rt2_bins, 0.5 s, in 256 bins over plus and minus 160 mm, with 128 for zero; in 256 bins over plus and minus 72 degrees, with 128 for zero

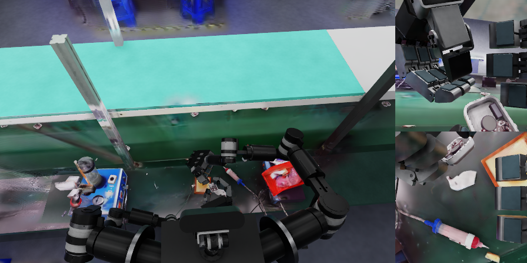R 335 -37 162, -44 -58 -69, -83 -2 55, 41, tips -112 -65 131, -108 -112 135, -84 -130 132, -60 -148 125. L 296 -63 140, 94 30 -17, 33 -68 65, 36, tips -110 64 133, -114 118 130, -79 125 130, -56 144 123. Camera -154 39 1380, 55 -3 -84, -8 -100 -1

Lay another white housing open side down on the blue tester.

0 114 111 107 129 124 129 166 128 128 128 128 128 128 128 128 128 128 128 128 128 128 128 128 128 128 177 128 128 128 128 128 128 128 128 128 128 128 128
